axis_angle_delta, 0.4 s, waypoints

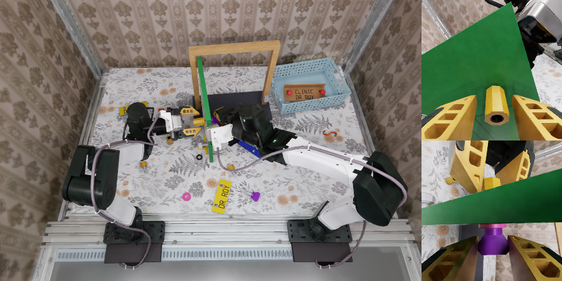R 308 22 226, 63 66 -40, 49 6 87, 33. L 300 88 228, 13 -99 0, -90 -12 -42, 43. Camera -181 22 950, 49 3 -87, 0 -100 -3

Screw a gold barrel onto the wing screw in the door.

right position: 0.1 -0.2 0.0; rotation: -0.41 0.45 -0.79 0.4; gripper: 0.0
left position: 0.1 0.2 -0.2; rotation: -0.13 0.99 -0.01 57.1; gripper: 4.4
